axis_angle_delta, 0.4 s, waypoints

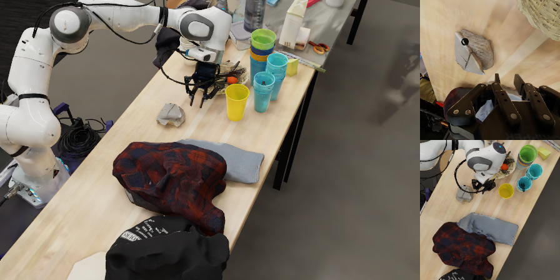R 392 421 71, -8 -54 -83, 90 32 -30, 34. Camera 821 -487 1118, -24 57 -78, 93 38 0

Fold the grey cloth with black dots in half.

position: -2.6 -2.0 10.2; rotation: 0.70 -0.72 -0.05 16.2; gripper: 8.9
